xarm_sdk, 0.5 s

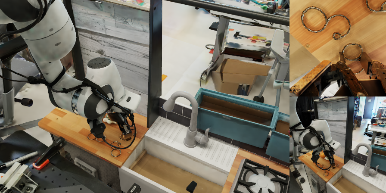R 584 110 124, 17 -9 -98, 49 87 1, 34. Camera 80 -349 882, 61 45 -65, 60 -80 0
arm.set_servo_cartesian([584.3, 110.1, 123.8, 179.6, 10.9, 150.3])
arm.set_gripper_position(329)

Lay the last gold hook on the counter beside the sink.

arm.set_servo_cartesian([587.5, 109.6, 125.9, 180.0, 10.8, 149.3])
arm.set_gripper_position(553)
